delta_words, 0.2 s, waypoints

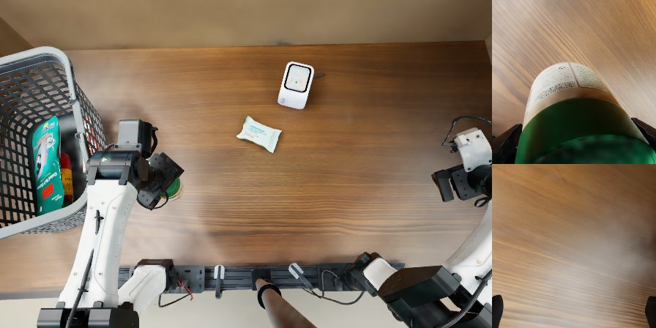R 487 678 205, 14 87 47, 90 -31 31, 103. L -196 734 185, 10 99 14, 64 -17 75, 70. Camera 912, 0 95 31, 100 0 0

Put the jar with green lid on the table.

R left 1 tipaway 0 L right 14 down 41 near 14 tipnear 2 cw 4 close 5
